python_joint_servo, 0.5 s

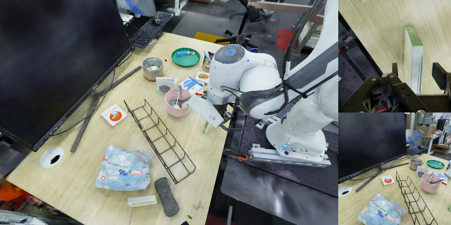R joints -10 -15 28 -168 2 150 131, 301 60 91, -6 -13 -99, 89 -45 1, 53. Camera 320 497 684, 23 -53 -82, -92 -39 0
arm.servo_j([-0.173, -0.261, 0.487, -2.937, 0.034, 2.623, 2.280])
arm.gripper.move(0.053)

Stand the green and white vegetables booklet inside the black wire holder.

arm.servo_j([-0.164, -0.257, 0.477, -2.939, 0.037, 2.623, 2.268])
arm.gripper.move(0.000)
